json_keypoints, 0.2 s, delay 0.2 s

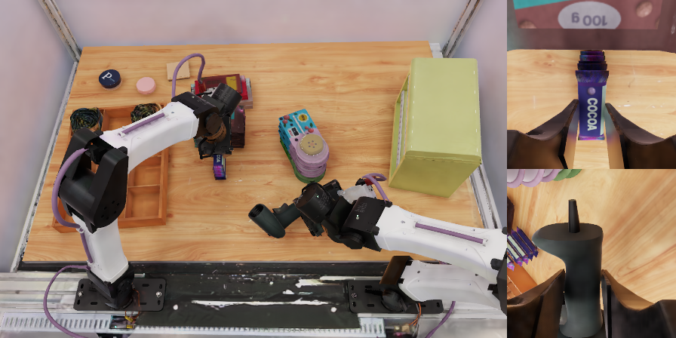R 185 -108 82, 65 13 -75, -64 -45 -62, 35. L 336 96 76, 41 2 -91, 3 -100 0, 25. Camera -187 -27 936, 48 3 -88, 1 -100 -3
{"right": {"points": [107.1, -123.0, 171.9, 202.3, -95.6, 98.8, 167.3, -120.4, 64.5]}, "left": {"points": [286.9, 94.4, 185.9, 336.7, 73.8, 76.3, 335.4, 118.6, 76.5]}}

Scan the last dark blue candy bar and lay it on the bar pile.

{"right": {"points": [129.5, -86.9, 194.8, 179.0, -79.9, 85.2, 162.2, -88.6, 78.9]}, "left": {"points": [287.3, 94.1, 185.9, 337.2, 78.7, 76.5, 336.3, 112.7, 76.6]}}
